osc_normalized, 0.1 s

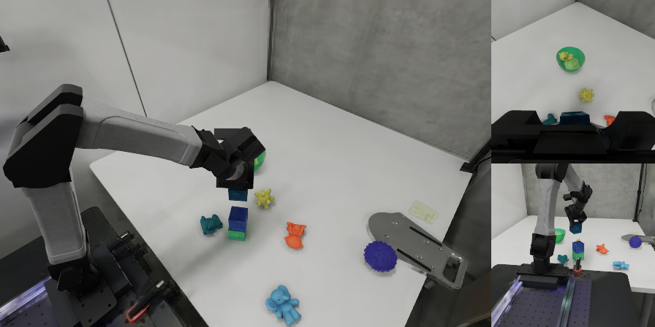R 422 -73 205, 58 37 -73, 61 -79 8, 47. Camera 108 -412 731, 52 51 -69, 70 -71 0

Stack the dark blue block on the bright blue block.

[-0.008, -0.012, -0.017, -0.006, 0.007, -0.008, 0.87]
